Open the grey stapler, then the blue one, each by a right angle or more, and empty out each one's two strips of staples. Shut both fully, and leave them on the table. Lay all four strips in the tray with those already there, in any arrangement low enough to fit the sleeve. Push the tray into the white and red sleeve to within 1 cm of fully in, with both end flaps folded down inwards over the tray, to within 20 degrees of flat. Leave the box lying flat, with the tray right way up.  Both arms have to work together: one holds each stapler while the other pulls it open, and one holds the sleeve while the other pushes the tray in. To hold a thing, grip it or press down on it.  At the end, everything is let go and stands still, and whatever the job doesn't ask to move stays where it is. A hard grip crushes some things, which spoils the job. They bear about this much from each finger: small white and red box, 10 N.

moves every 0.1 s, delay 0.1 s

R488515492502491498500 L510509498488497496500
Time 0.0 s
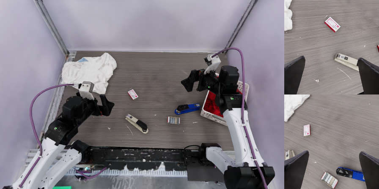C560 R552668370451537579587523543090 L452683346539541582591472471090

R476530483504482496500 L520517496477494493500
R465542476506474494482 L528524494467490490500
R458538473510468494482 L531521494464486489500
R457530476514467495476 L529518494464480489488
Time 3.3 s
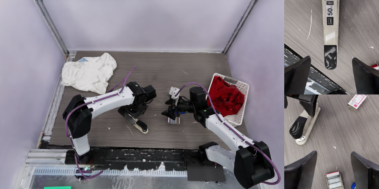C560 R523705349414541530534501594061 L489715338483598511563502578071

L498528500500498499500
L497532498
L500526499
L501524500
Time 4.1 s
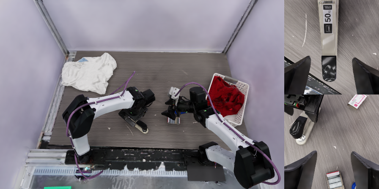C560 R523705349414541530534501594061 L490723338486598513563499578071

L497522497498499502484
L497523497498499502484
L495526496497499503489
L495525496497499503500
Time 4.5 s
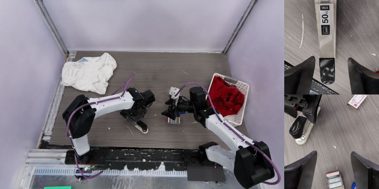C560 R523705349414541531534501594061 L490725339487598514562497578055

L495522496497499503500
L495519496497499503500
L495517496497499503500
L494517495497499503500
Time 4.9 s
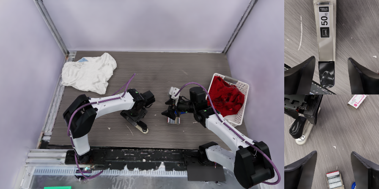C560 R523705349414541531534501594061 L490727339488598514562497578055

L494517495497499504500
L495515496497499503500
L497509498
L499503499
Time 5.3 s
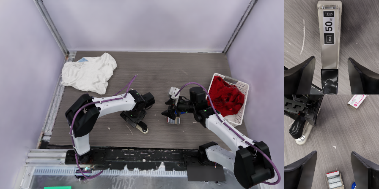C560 R523705349414541531534501594061 L489731338484598511562501578055

hold
hold
hold
L500499499500500500460
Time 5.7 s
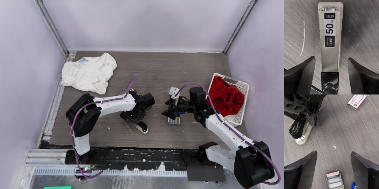C560 R523705349414541531534501594061 L489731338484598511562501579055

L500499499500500500460
L500499499500500500460
L501499500500500500476
L501499499500500500476
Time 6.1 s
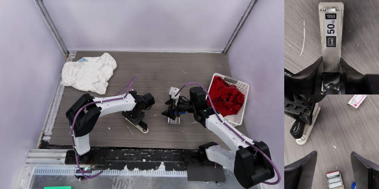C560 R523705349414541531534501594061 L489731338484598511562501579024

L500499500500500500476
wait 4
R488508500 L493496507500497500490
R475517500 L486493514500493500490
R476517500 L485493514500493500490
R475522502500503501500 L481492517500492500490
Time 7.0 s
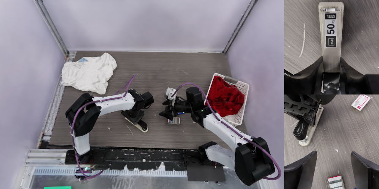C560 R518707348413542528531501595061 L487731340484598510559501581024

R475523505500505502500 L480491517500492500490
R478519504501504502500 L484491513500494500490
R476521503501504502500 L481491515501493500490
R475519505502505502500 L481491516501493500490
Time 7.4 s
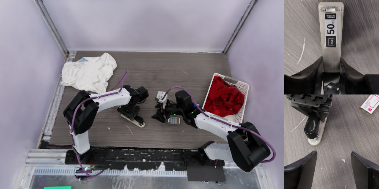C560 R510714348414543526530503595061 L482731346483598508551502586024

R478515504502504502500 L484491513501494500490
R478518503501505502500 L483492515501494500490
R480514506503505503500 L484493514501494500490
R479514504503504503500 L484493514501494500490
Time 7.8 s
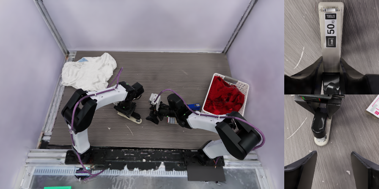C560 R501721348414543528532502595061 L477731350482598506543502590024

R486510504502504502500 L488493510501496500490
R488503506503504503500 L491494509501497500490
R489500506503504504500 L493495507
R487502505502503503500 L493496508501498500490
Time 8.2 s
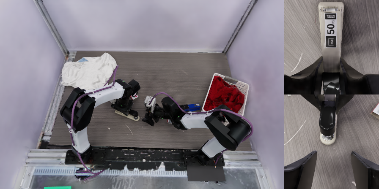C560 R497726348415544529533502595061 L474731353482598505538502592024

R488501505502502503500 L493497508
R489498506502502504500 L494497508501498500490
R489496507503502504500 L494498508
R490497505503502504500 L495498508502499500490
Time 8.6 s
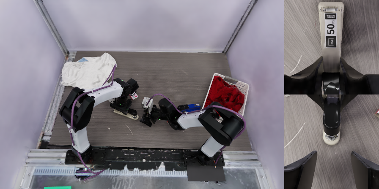C560 R494728348415544529533502594061 L472731355482598504536502593024

R489498504502502503500 L495499508502499500490
R491496505502502503500 L496499507
R494495505502502503500 L497499507
R497493505502502503500 L497499506
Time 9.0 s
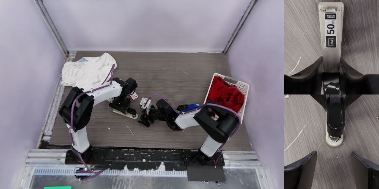C560 R492729348415544529533502594061 L471731355482598504534502594024

R498494504502502503500 L498499505
R498495504502502503500 L498499505
R498495503502501503500 L498499505
R499496502 L499499505
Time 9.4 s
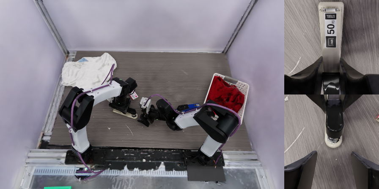C560 R491729349415542530534501594061 L471731356482598504533502594024

L499499504
L499499502
R502502499
R502503498
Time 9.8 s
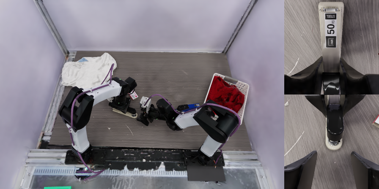C560 R491727349414540531534500594061 L471731357482598505534501594024

R503504498
R503504498
R503504498
R502503499
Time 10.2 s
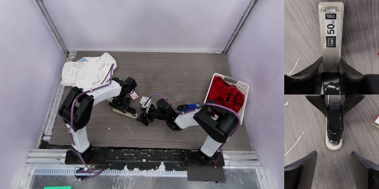C560 R491727349414540531534500594061 L471731357482598505534501594024

R501502499
hold
hold
hold
hold
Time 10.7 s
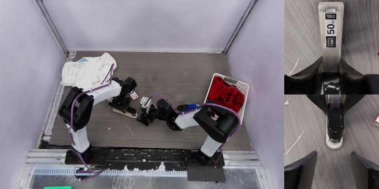C560 R491727349414540531534501594061 L471731357482598506534501594024

hold
hold
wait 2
R496507503
R491514505
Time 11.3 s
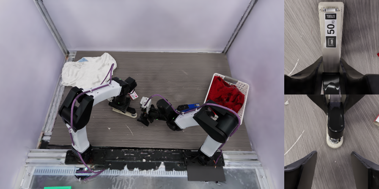C560 R491728349414541531534501594061 L471731357482598506534501594024

R485516508
R480507511
R479493512503501504500
R481495510502501502495
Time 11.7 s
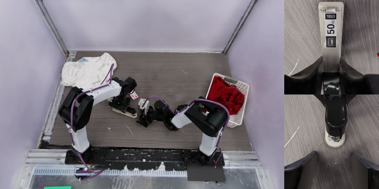C560 R489735350415543530534502594061 L471731357482598506534501594024

R483496508501501502495
R483497508
R487497506
R488498505
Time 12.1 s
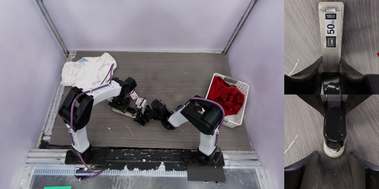C560 R485735352414542531534501594056 L471731357482598506534501594024

R488499505
R486500506
R486500506
R490501504
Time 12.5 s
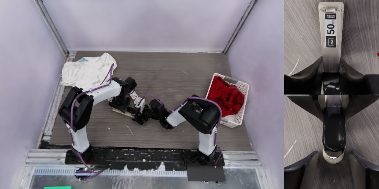C560 R483735353414541531534501594056 L471731357482598506534501594024

R493501502
R495501501
R496500501
R496500501
R496501501
R496501501
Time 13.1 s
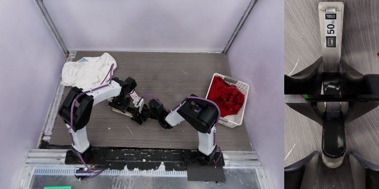C560 R481735353414540531535501594056 L471731357482598506534501594024

R498501501
hold
hold
hold
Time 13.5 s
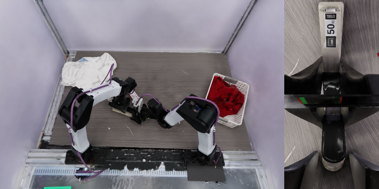C560 R481735354414541531535501594056 L471731357482598506534501594024

R501501499500500499471
R501501499500500499471
R501501499500500499479
R501500499500500499492
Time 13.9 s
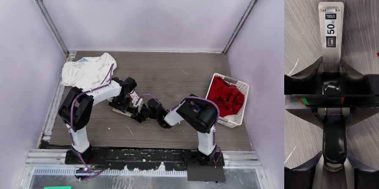C560 R480735354414541531534501594036 L471731357482598506534500594024

R501501500500500499492
R501500499500500499492
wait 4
R502500501 L500495500497499493490
R503500502 L499489500494499485490
R503500503500500501490 L498484500492499479490
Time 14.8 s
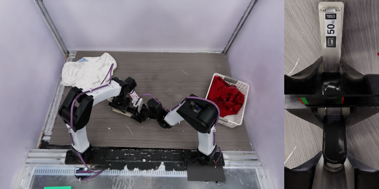C560 R481735353414541531534502594036 L471731357484599505534501594024

R503500503 L498481500492499476490
R503499504502500503490 L498481501493500476490
R504499504502500503490 L498481502493500476490
R504499504502500504490 L499480503494500476490
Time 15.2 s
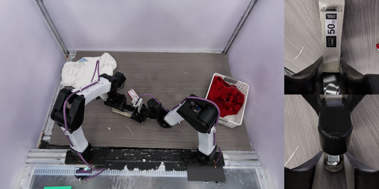C560 R480734353413541529533502594036 L469725357507600495532502595024

R504499502503500505490 L499479502494500477490
R505500502503500507490 L499479502494499477490
R505500502503499508490 L499478502494499478490
R505499503504499509490 L498477503494499479490
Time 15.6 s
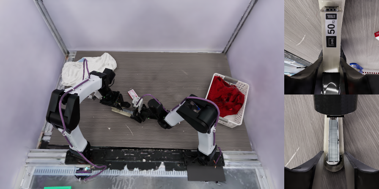C560 R480733353412538529532502595036 L467720357528595489532502595024

R506498504504499509490 L499476503495499479490
R506497504504500509490 L500474503495499480490
R506496505504500510490 L501473504495499480490
R507496505504500510490 L502471504496499481490
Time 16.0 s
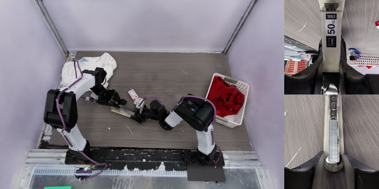C560 R480733352409531528530502595036 L465715357544588484530502595024

R507496505504500510490 L503471504495500481490
R508497504503500508490 L505470503495500481490
R508498503503500507490 L506470503495500481490
R509499502502500506490 L508470501494500481490
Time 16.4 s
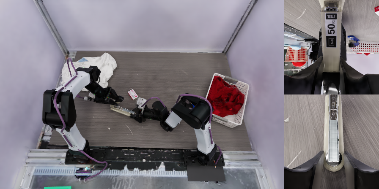C560 R479731353407522528529501596036 L464708357555582483529501596024

R510501501501500505490 L510469501494499481490
R510502501500500504490 L513468500494499481490
R510503501500500503490 L515466499494499481490
R510504501499500502507 L519464497493499481490
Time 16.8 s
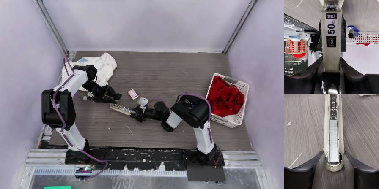C560 R480729353405517528528500596036 L464703357562576481529500596024

R510504501 L523461496493500481490
R509505501499500501500 L524461496493499482490
R508503502 L524464497495499484490
R508501502 L522467497495499485490
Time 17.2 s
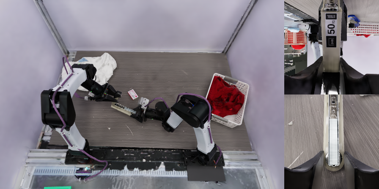C560 R480729353405517527527501596036 L466697357568570479528501596024

R507499502 L522469497496499487490
R507497503 L521469497496498487490
R506496503501500503500 L521470497496498488490
R506495504502500503500 L520470498496498488490
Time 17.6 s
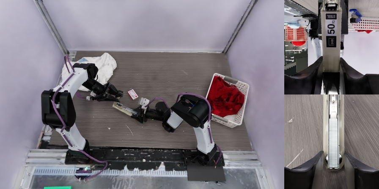C560 R481730352405518526527502596036 L469694356570568478529501596024

R506495504502500503500 L520471498496498488490
R506494504502500503500 L519472499497498489490
R505494504502500503500 L516474499497498489490
R503494503502500503500 L514476500497498490490
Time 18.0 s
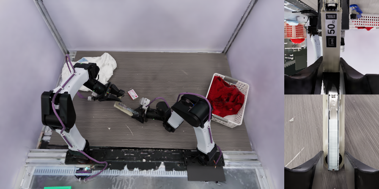C560 R482730352405517525526502597036 L471692355572566478528501596024

R502496503 L512478500497498491490
R501497503 L511480500497499491490
R500498503 L510481500497499492490
R499498502 L510482501497499492490
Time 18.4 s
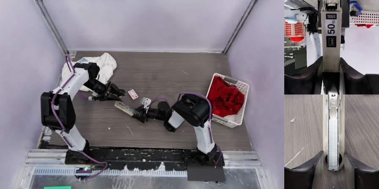C560 R483729352404515525525502597036 L472691355573565479528500596024

R499499502 L509484500497499493490
L508487500497499493490
R499502500 L507490499497499494490
R499503500 L505493500498499495490
